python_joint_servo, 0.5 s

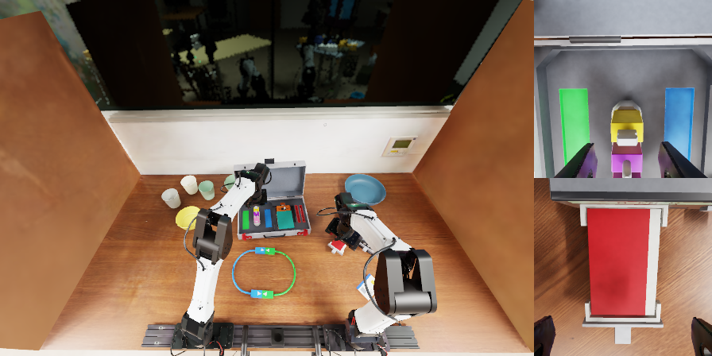R joints 1 93 64 -54 8 42, 311 -262 91, 13 -13 -98, -66 -75 1, 77. L joints -22 129 117 -63 -8 -24, 477 93 105, 27 3 -96, 8 -100 -1, 37. Camera -75 20 878, 68 2 -74, 1 -100 -2
right.servo_j([0.023, 1.616, 1.121, -0.941, 0.133, 0.733])
right.gripper.move(0.077)
left.servo_j([-0.376, 2.253, 2.049, -1.098, -0.131, -0.426])
left.gripper.move(0.037)

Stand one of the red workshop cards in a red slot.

right.servo_j([0.015, 1.629, 1.121, -0.931, 0.128, 0.720])
right.gripper.move(0.078)
left.servo_j([-0.376, 2.239, 2.040, -1.096, -0.130, -0.427])
